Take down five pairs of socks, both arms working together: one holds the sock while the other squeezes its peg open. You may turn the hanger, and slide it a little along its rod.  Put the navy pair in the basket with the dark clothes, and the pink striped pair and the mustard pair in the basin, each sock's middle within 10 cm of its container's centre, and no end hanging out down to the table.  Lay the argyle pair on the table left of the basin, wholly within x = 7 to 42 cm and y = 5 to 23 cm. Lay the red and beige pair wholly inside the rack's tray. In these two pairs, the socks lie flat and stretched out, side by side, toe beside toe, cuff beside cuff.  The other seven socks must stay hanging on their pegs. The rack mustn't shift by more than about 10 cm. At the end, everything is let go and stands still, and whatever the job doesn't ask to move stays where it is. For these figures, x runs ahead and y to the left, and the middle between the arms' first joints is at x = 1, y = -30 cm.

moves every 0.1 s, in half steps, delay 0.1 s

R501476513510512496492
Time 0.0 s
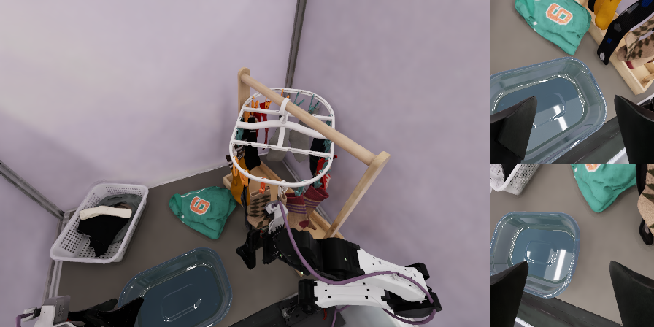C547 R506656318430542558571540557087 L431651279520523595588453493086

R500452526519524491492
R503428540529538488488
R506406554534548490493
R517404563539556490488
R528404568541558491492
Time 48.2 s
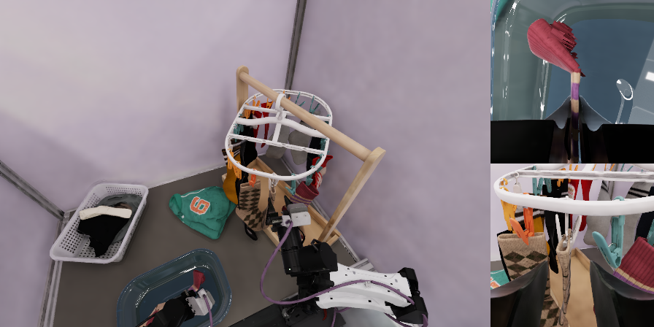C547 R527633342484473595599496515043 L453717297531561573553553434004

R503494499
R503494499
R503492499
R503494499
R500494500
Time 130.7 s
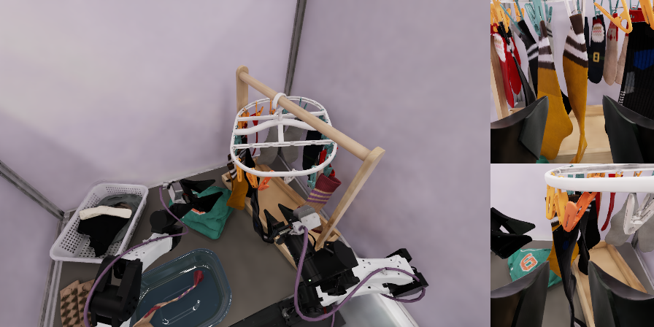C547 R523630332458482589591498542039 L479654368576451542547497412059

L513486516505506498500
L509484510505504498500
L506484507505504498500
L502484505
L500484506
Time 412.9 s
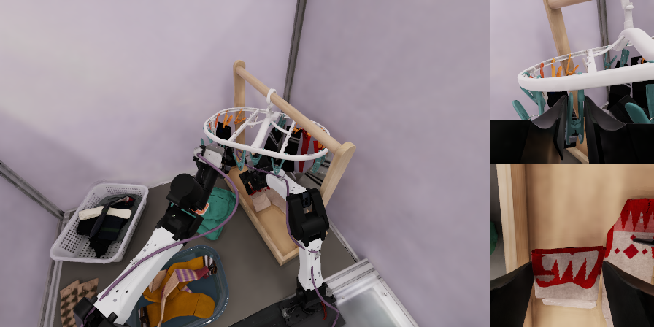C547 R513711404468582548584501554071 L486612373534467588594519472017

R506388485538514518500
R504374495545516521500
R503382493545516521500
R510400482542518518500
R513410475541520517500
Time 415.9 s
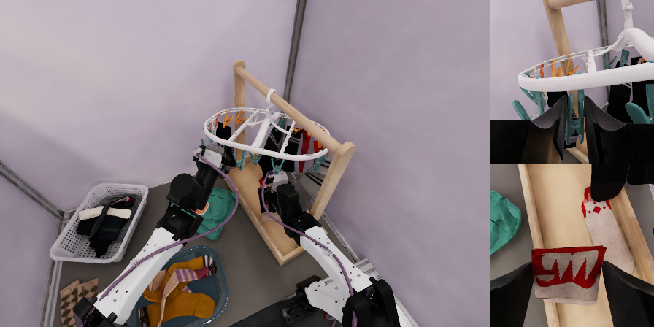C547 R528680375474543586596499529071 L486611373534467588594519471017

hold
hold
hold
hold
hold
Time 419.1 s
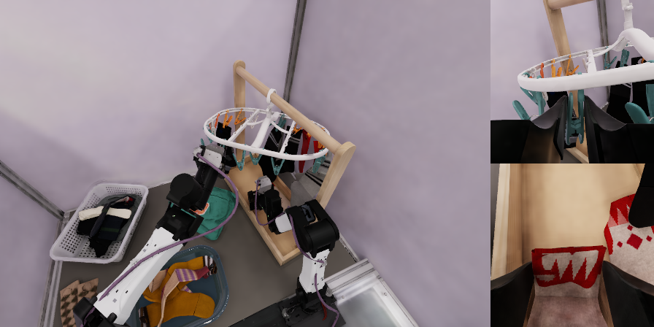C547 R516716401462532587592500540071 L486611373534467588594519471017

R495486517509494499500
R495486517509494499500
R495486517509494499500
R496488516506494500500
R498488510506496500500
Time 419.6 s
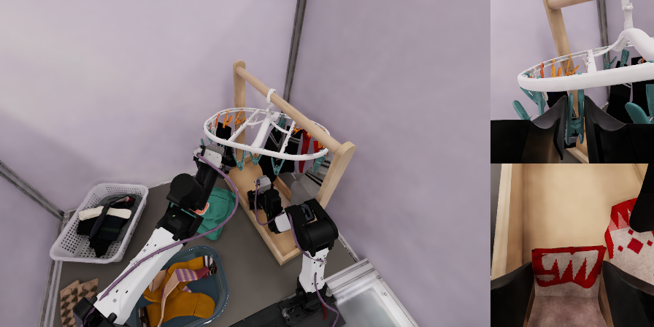C547 R515715402461531587591499542071 L486611373534467588594519471017

R501490507
R500492504
R501496503
hold
hold
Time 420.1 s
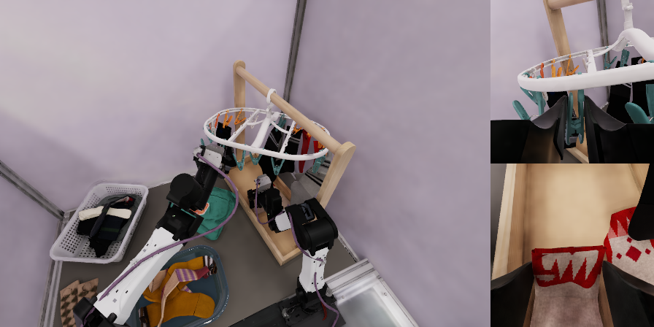C547 R515714403459528587590498543071 L486611373534467588594519471017

hold
hold
hold
R502488496
R502476494499504502500
R504464491499506502500
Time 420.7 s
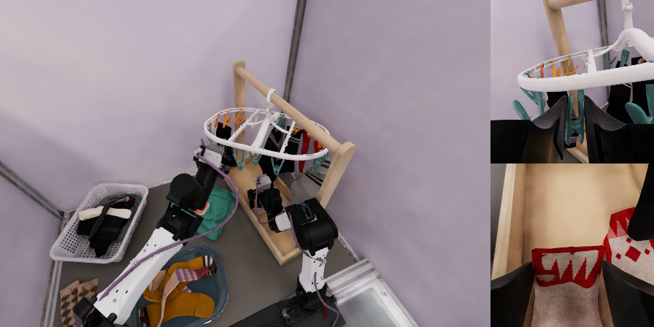C547 R515714403459528587590498543071 L486611373534467588594519471017

R503450488501508503500
R505438483501508503500
R508436480499508502500
R512440472494508500500
R511444468490508498500
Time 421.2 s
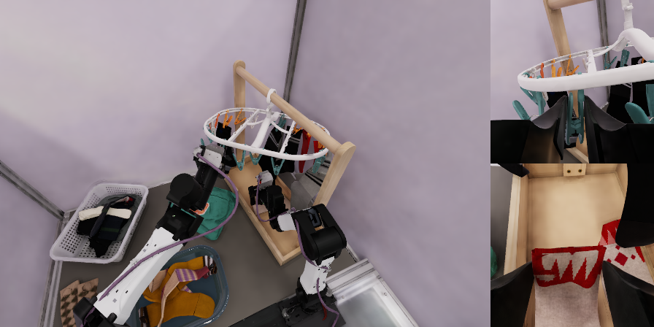C547 R517703402461525589591497541071 L486611373534467588594519471017

R510442465486508498500
R509438463484508498500
R507432462480508496500
R508432460478510495500
R511434459474510494500
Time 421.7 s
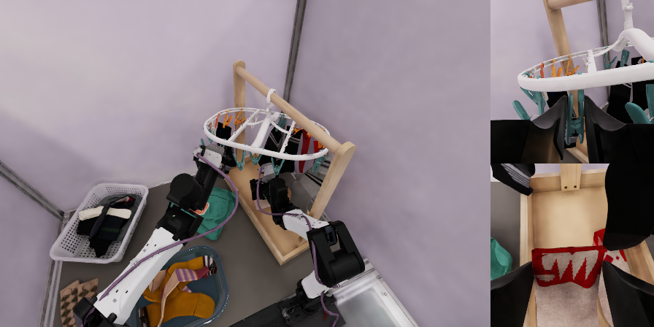C547 R518686398464528589592497538071 L486611373534467588594519471017

R512440455473510493500
R512474460474508494500
R509502463479508493500
R507526468483506495500
R504528474484504496500
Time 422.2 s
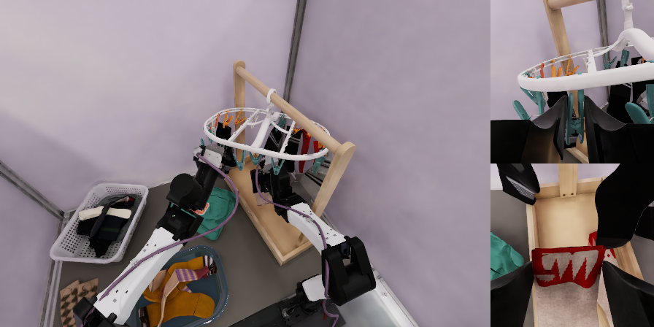C547 R519677395467535588593498536071 L486611373534467588594519471017

R502516479490504498500
R502510484494504500500
R502506486
R502500490
R502502494
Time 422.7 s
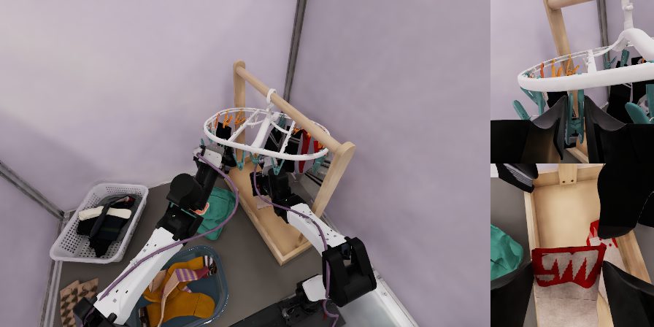C547 R520678393469538587594498535071 L486611373534467588594519471017

R502506496
R499512497
R499512497
R499512497
R501510498
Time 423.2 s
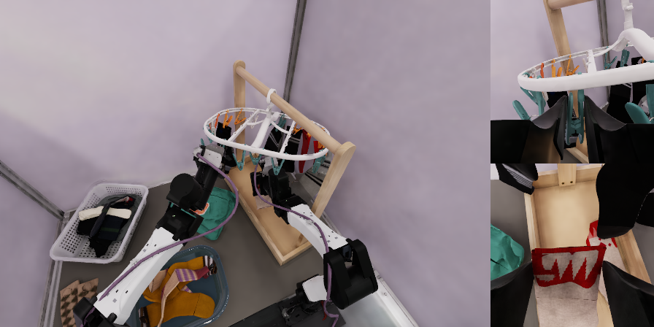C547 R520678393469538587594499534071 L486611373534467588594519471017

R500506500
hold
hold
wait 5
R514506478500504500500
R526516452500508500500
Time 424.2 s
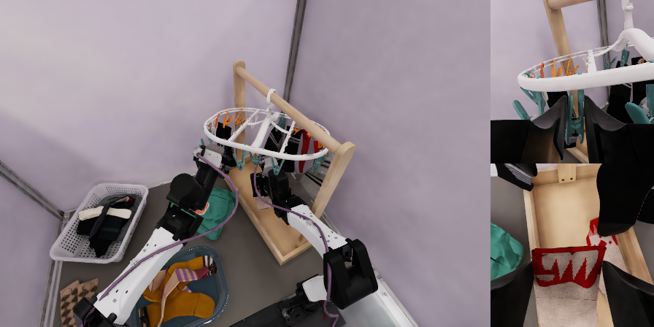C547 R520679392469539587594498534071 L486611373534467588594519472017

R539522432500512500500
R546514426503514503500
R545510434505514504500
R545518439501514503500
R543524442500514500500
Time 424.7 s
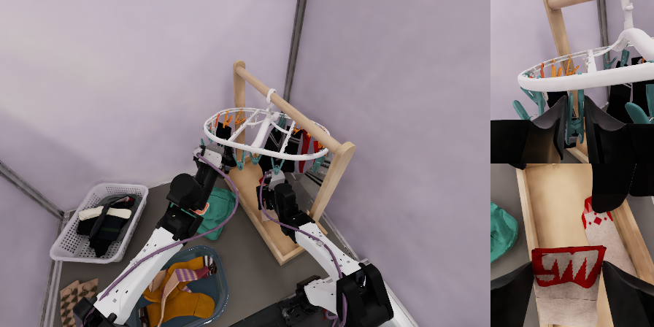C547 R527684378474538589596499529071 L486611373534467588594519472017

R545528443498514499500
R528532470498512499500
R511536500496508498500
R494536526496504498500
R487532536
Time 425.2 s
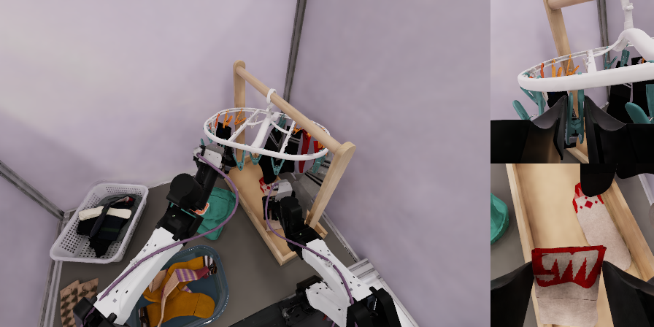C547 R531689373478538590597498525071 L486611373534467588594519472017

R483526541499500502500
R479514541503496503500
R473512545503492503500
R468506550502488505500
R463498554502484505500
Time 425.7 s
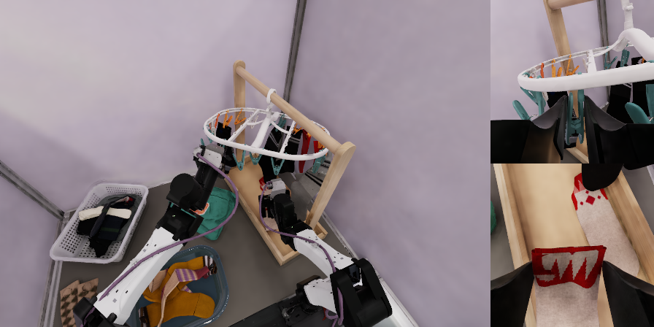C547 R530697379480542588597496524071 L486611373534467588594519472017

R457488558503482508500
R460478559506484507500
R468476556506486507500
R475476550505488504500
R483474541506490502500
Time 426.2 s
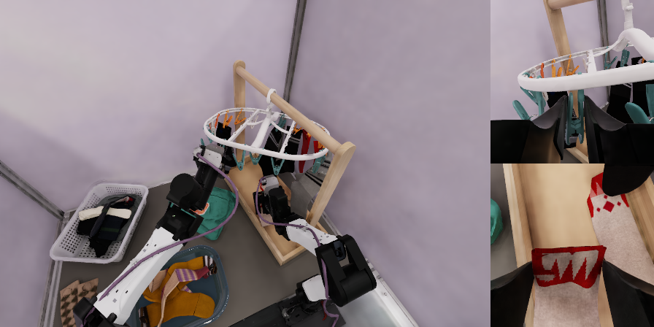C547 R523702386472546584595499532071 L486611373534467588594519472017

R487474536506492502500
R489476532506492500500
R488480534504492500500
R487482536504492500500
R489482537504494500500
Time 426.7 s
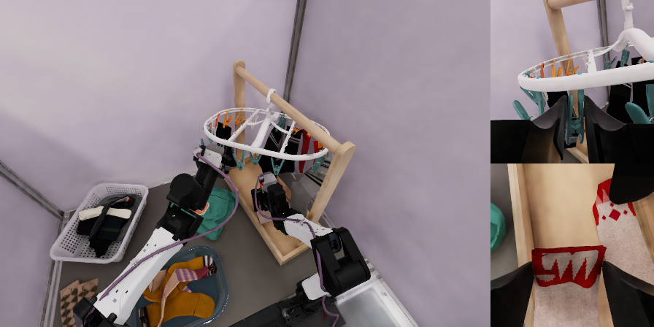C547 R521702389469547583593500535071 L486611373534467588594519472017

R491480533504494502500
R495478528504496502500
R496476524506496502500
R498478521506496500500
R499480519
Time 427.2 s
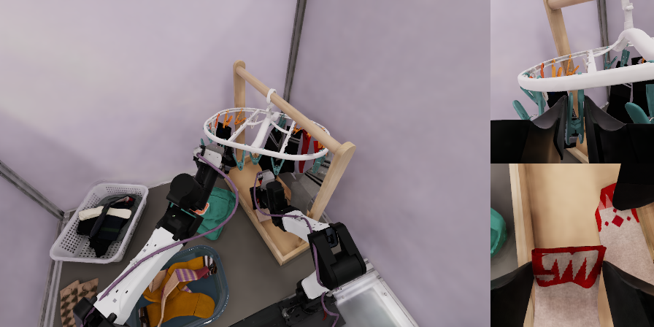C547 R520702391468547582593500537071 L486611373534467588594519472017

R499480519
R499480519
R499482517
R498488510
R498494506
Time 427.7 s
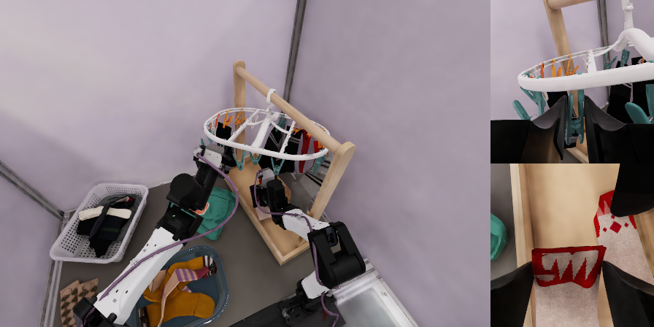C547 R520700393467545583593499538071 L486611373534467588594519472017

hold
hold
hold
hold
hold
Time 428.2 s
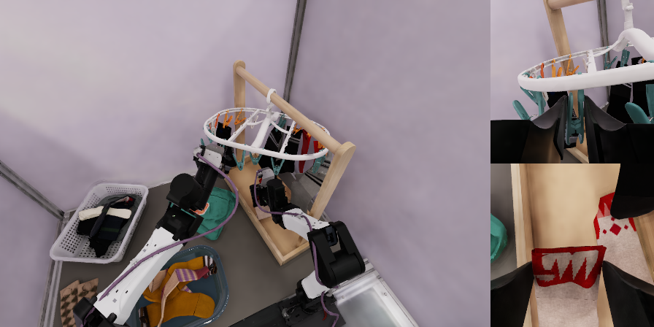C547 R520700393466545583592499538071 L486611373534467588594519472017

R498478499513504505500
R497456497528506512500
R496440494540508514500
R502434486545510517500
R502434486549510518500
R501436487550510521500
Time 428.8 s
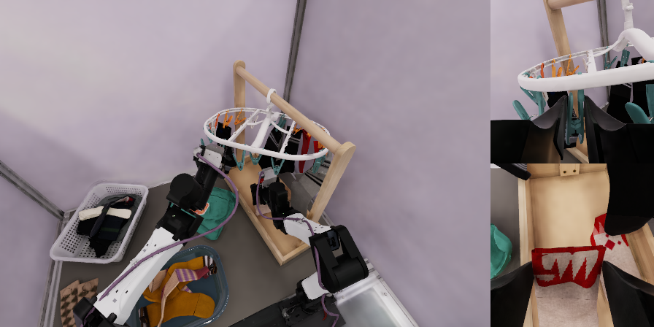C547 R519692394465526590593498536071 L486611373534467588594519472017

R503444488552510521500
R505448489552510520500
R503452488554508520500
R505460487552508520500
R507460483547508517500
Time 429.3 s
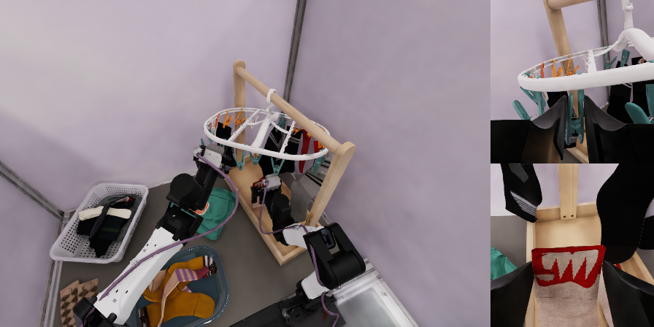C547 R519685394467495594594497533071 L486611373534467588594519472017

R506452481543506516500
R507446479536504513500
R507452477527504509500
R507476477513502505500
R506498481
